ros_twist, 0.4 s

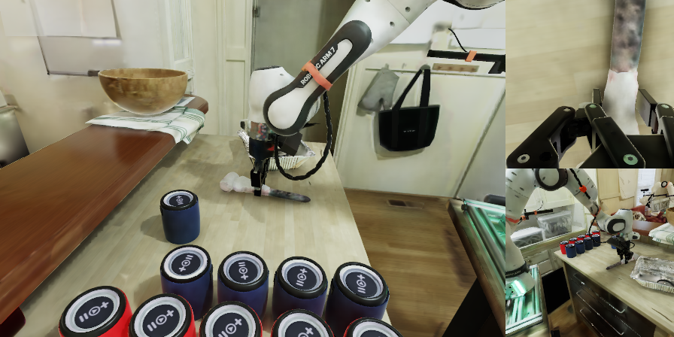R 653 -21 15, 0 0 -100, -18 98 0, 37. Camera 372 624 440, 38 -80 -45, -89 -45 4

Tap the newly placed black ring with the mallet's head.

twist: {linear: {x: 0.000, y: -0.001, z: 0.000}, angular: {x: 0.00, y: 0.00, z: 0.00}}
gripper: {position: 0.000}
